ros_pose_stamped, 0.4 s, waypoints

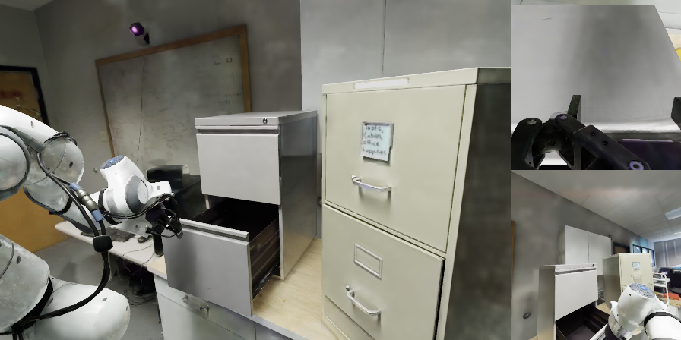R 409 192 306, 51 6 -86, -7 100 2, 83. Camera -165 -571 738, 80 55 -24, 56 -83 -5
pose: {position: {x: 0.4093, y: 0.1918, z: 0.3059}, orientation: {x: -0.031, y: 0.963, z: 0.021, w: 0.266}}
gripper: {position: 0.0832}

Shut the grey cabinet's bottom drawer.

pose: {position: {x: 0.4398, y: 0.1810, z: 0.2822}, orientation: {x: -0.040, y: 0.963, z: 0.009, w: 0.265}}
gripper: {position: 0.0834}
